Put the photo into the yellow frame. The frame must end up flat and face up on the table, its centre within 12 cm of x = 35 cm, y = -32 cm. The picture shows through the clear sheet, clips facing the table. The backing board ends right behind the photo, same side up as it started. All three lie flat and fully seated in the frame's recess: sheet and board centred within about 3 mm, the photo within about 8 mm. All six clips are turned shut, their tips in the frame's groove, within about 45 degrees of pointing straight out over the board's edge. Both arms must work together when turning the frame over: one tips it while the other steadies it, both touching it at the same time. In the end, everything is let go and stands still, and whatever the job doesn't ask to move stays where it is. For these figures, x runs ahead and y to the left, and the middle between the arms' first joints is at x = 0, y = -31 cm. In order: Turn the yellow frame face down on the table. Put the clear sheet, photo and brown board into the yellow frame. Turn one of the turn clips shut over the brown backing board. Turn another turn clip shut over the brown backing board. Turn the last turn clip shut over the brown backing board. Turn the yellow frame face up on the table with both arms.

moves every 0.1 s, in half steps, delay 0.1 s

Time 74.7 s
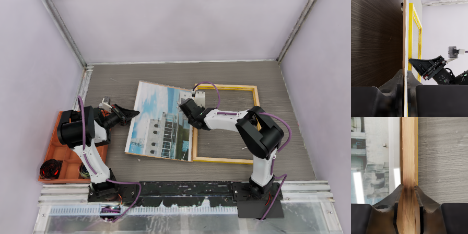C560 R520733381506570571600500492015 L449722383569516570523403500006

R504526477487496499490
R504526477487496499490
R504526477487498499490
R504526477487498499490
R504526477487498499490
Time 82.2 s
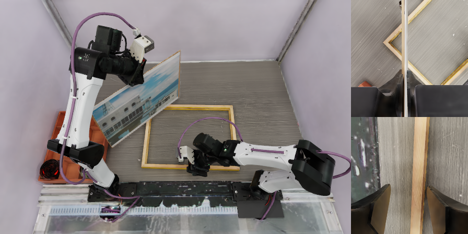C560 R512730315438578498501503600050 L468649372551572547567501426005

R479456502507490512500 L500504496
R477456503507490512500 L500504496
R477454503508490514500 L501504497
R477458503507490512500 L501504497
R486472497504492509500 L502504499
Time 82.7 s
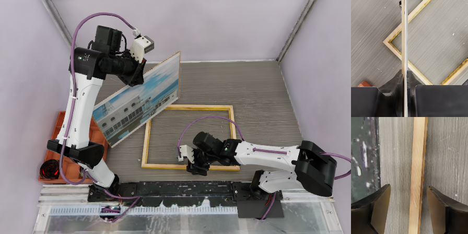C560 R511726315436577498499501600050 L468650372551572547567500426005

R496492495499494503500
R502504495
R503506497
R502506499
R501504502
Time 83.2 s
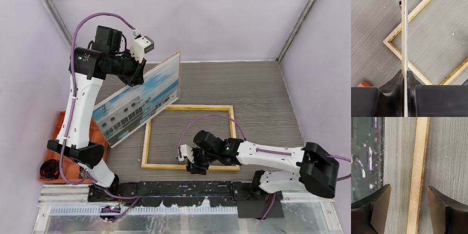C560 R510723314434575497495500600050 L468650372551572547567500426005

R501504502
R501504502
R501504502
R501504502
hold
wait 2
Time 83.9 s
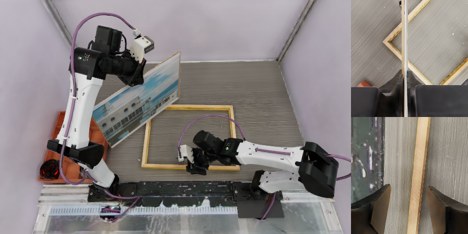C560 R510724314434575496495501600050 L468650372551572547567500426005

hold
R510500513
R520500524501502497500
R541498544502502493494
R556498555500500489494
R558494554500498489495
R560496554500494489494
R564500548499492487495
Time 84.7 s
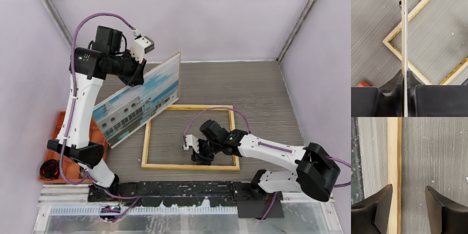C560 R517723325436577501502500600044 L468650372551572546567500426005

R569502550499490486500
R570502552499490486494 L504500494502502499496
R569500550497490486494 L510502487504502500496
R569500548497490486500 L513500484507504502496
R570500546497490486494 L526494468517508504496
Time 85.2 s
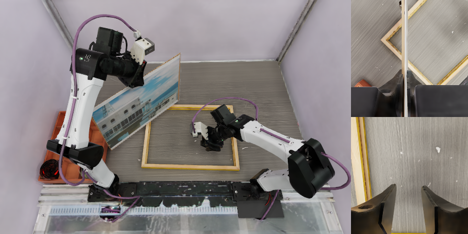C560 R530723339443582503504500600035 L468652371551573545567499426005

R568500546497488486495 L537490457526512505496
R567500544495490487500 L541492451531514507496
R566500547495490487493 L541494447533512508496
R567500549494492485494 L540494454538510509496
R565500550494492485495 L541498458540508508496
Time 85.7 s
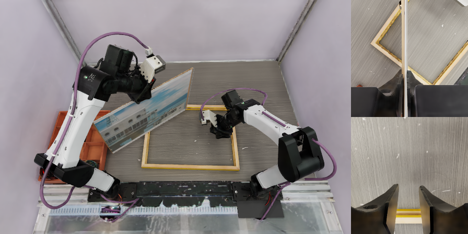C560 R542722353449586503504499600026 L476654357555571544555508417005

R562500553495492483492 L541502462540508508496
R563502555494494481492 L539500467542506507496
R563502555494494479495 L539500469542504507496
R565504556493496477493 L540502476543502506496
R566504558492498475493 L539502478543502505496
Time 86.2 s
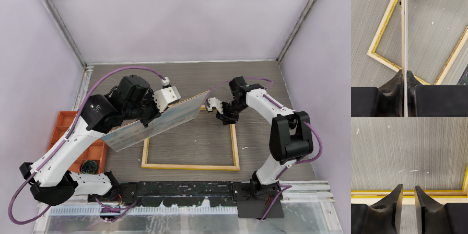C560 R551722368455589504504498600016 L485659340559567544539524411005

R567504555492498475494 L536504483545500504496
R565504556492498475500 L537506490544500502496
R563504555490498476500 L538506493546500501496
R559504552490500476500 L537504500546500501496
R543514554489500478491 L541510505550502502496
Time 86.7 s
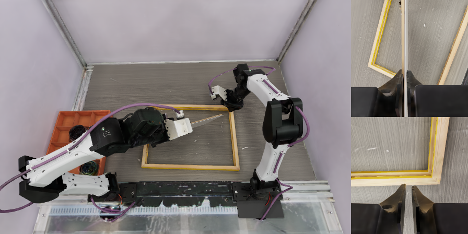C560 R560722385465593506505496600009 L493667328562564546524540411005

R528524554488500481491 L545516510555506502496
R518522536490498485500 L535504518549502500496
R508524520489498487500 L538510526552506501496
R501520504487498490500 L545518527552508501496
R501510497490498491500 L549532530557514503496
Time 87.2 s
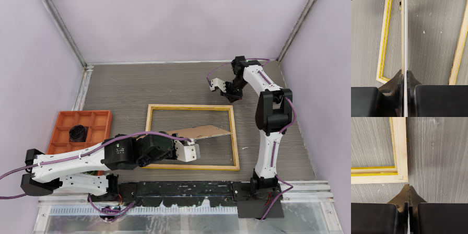C560 R563725398471596505506497600000 L499676324566558548511557418005

R503508490491498493500 L548536528555514504496
R503506480491498493500 L543520528547510499496
R502504478491498495500 L540510529540508497496
R503504480491498495500 L535506529536506499496
R503504480491498495500 L531506529534506499496
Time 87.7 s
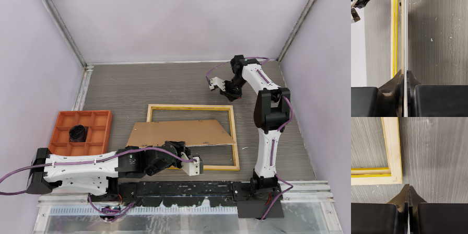C560 R563726400472596505506497600000 L505687325570550551498572431005

R503502481491498495500 L527502526532504500496
R502502484494500496500 L524500523529504502496
R503502490 L520494522526502500496
R503502497 L518494523524500501496
L516494524524500501496
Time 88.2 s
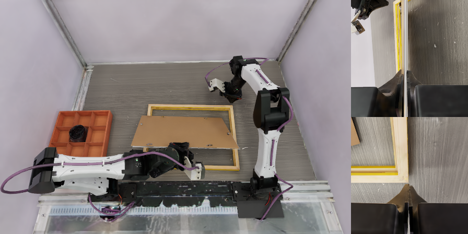C560 R563726398474597501505500600000 L509692326573546550493578438005

L515496526524498501496
L514496525522498500496
L510492524520496501496
L508488525517494500496
L505486524515494500496
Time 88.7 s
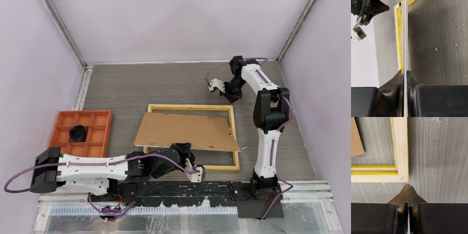C560 R564726397474597501505500600000 L511694326575544549490581442005

L503486525515492500496
L501486523514492499496
L501486523514492499496
L501486523514492499496
L497484520512490497496
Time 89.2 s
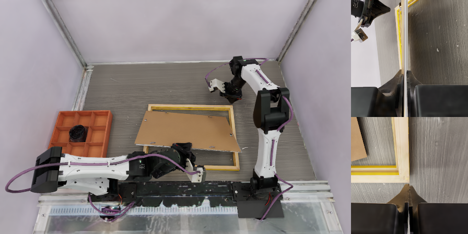C560 R564727397474597501505500600000 L511694326575544549489582444005

L496484517510492498496
L496488510506492498496
L496494506
hold
hold
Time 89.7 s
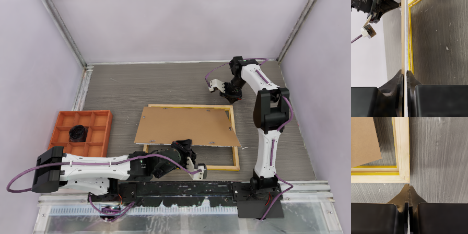C560 R564727397474597501505501600000 L511692329574540555492585448005

hold
L503502497
L501502497
L501502497
L501500497
L501500497
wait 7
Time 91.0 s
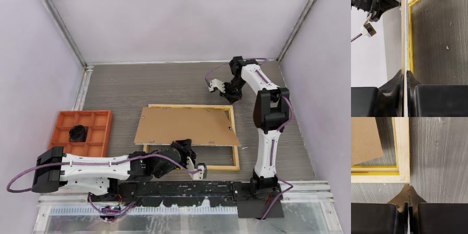C560 R564727397474597501505501600000 L511692329573540555492585448005

hold
L504498499
L502496499
L502496499
L502496499
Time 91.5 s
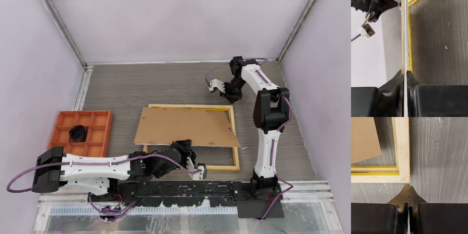C560 R564727397474597501505501600000 L511693329573541554492585447005

L502496499
L505496502
L508498503
L518498508499500496496
L526500511
L534498516500502494496
L539492521501502491496
L539486523500502489496
L539482521502502488496
